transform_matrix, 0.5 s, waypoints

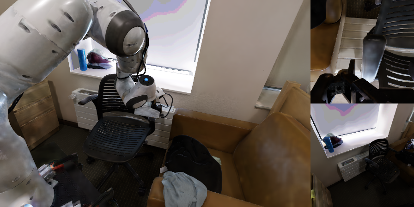R 684 98 -13, 47 24 -85, -45 89 1, 83. Camera 20 -416 523, 71 52 -48, 62 -78 8
matrix: -0.757 -0.451 0.473 0.684 -0.379 0.892 0.245 0.098 -0.533 0.006 -0.846 -0.013; gripper: 0.083

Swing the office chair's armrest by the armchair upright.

matrix: -0.766 -0.469 0.440 0.735 -0.408 0.883 0.232 0.120 -0.497 -0.002 -0.868 -0.107
